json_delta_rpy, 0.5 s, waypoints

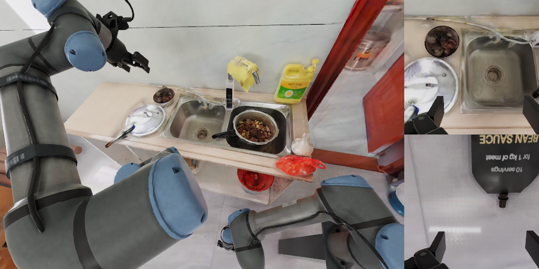R -115 14 83, -23 -2 -97, 4 -100 1, 87. L 370 454 1232, 47 -2 -88, 0 -100 2, 87. Camera -106 9 1573, 52 26 -81, 27 -95 -13

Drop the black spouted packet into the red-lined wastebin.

{"right": {"position": {"x": 10.5, "y": -26.0, "z": -21.2}, "rotation": {"roll": 0.2, "pitch": 0.4, "yaw": 0.1}}}
